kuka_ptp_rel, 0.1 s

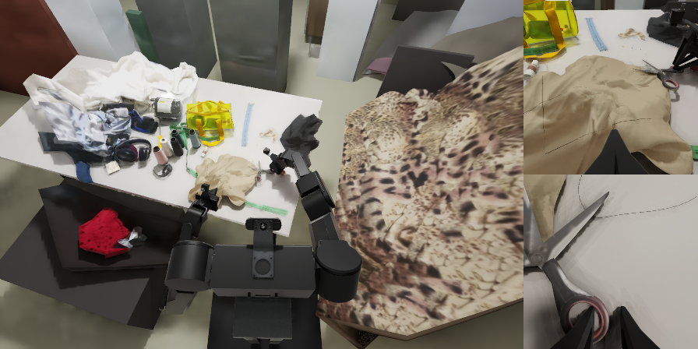R joints -56 1 33 -25 -18 42 49, 619 -33 14, 23 36 -90, 83 -55 0, 21. L joints -5 -19 2 111 25 -14 -35, 421 229 126, 89 -32 -33, -33 -94 2, 0. Camera -186 -15 1215, 54 3 -84, 3 -100 -2

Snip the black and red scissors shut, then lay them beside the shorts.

R: PTP_REL {A1 -0.01, A2 0.01, A3 0.03, A4 0.08, A5 -0.01, A6 0.05, A7 -0.01}
R: GRIP(22.0)
